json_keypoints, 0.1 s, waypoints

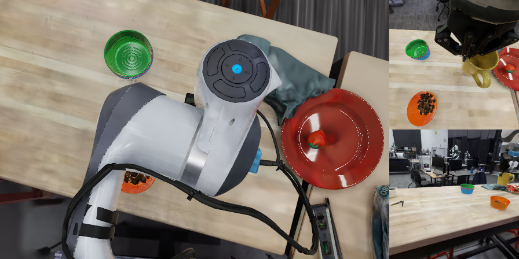R 525 -175 175, -2 -1 -100, -18 -98 1, 7. Camera 455 -133 823, 5 0 -100, 5 -100 0
{"arm": {"points": [527.5, -174.2, 294.6, 527.7, -161.9, 174.5, 523.0, -188.2, 174.8]}}

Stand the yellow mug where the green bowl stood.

{"arm": {"points": [513.2, -93.4, 267.7, 514.7, -87.0, 147.5, 510.8, -106.6, 148.1]}}
